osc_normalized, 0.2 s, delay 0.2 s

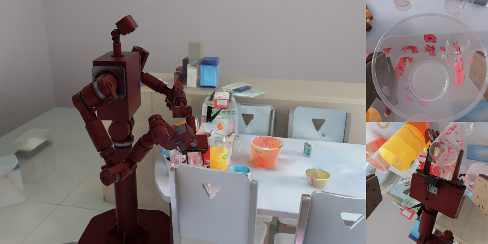R 386 -301 220, 38 66 -65, -87 2 -49, 74. L 417 -198 82, 17 -67 -73, -97 -24 0, 66. Camera 530 -1837 897, -10 93 -34, 99 11 0

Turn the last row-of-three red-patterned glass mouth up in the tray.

[0.004, -0.008, 0.001, -0.001, -0.006, 0.003, -1.00, 0.001, -0.001, 0.003, 0.000, 0.000, 0.000, 0.17]
